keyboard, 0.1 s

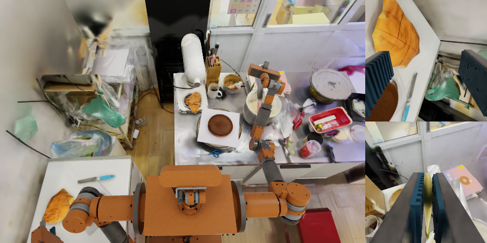R 472 947 871, 27 52 81, 94 4 -34, 6. L -645 1158 46, -53 55 65, -35 -84 42, 60. Camera 1368, 1 88 48, 100 -1 0

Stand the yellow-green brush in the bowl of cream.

R> d9 r1 s1 l1 x6 L> x1
